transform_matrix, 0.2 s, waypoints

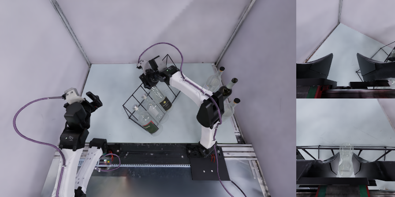R 380 40 192, 39 59 -70, 83 -55 0, 41. L 217 343 264, 92 30 -25, 36 -90 25, 86. Camera -121 11 856, 51 3 -86, 1 -100 -2
right matrix: 0.390 0.835 0.389 0.380 0.586 -0.551 0.594 0.040 0.710 -0.004 -0.704 0.192; gripper: 0.041
left matrix: 0.147 0.363 0.920 0.217 0.320 -0.898 0.303 0.343 0.936 0.250 -0.248 0.264; gripper: 0.086

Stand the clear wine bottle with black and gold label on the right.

right matrix: 0.390 0.835 0.389 0.380 0.585 -0.551 0.595 0.040 0.711 -0.005 -0.703 0.192; gripper: 0.000
left matrix: 0.146 0.363 0.921 0.217 0.320 -0.898 0.303 0.343 0.936 0.250 -0.247 0.264
